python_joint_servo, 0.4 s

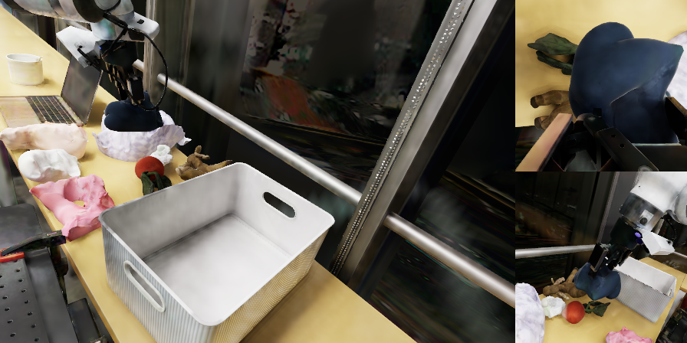R joints 14 17 19 -118 -14 149 38, 554 345 242, 24 11 -96, -9 99 9, 63. Camera 299 -412 538, 61 63 -48, 78 -59 22
arm.servo_j([0.245, 0.290, 0.324, -2.063, -0.246, 2.593, 0.657])
arm.gripper.move(0.063)

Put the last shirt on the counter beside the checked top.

arm.servo_j([0.490, 0.549, 0.189, -1.953, -0.459, 2.726, 1.034])
arm.gripper.move(0.024)
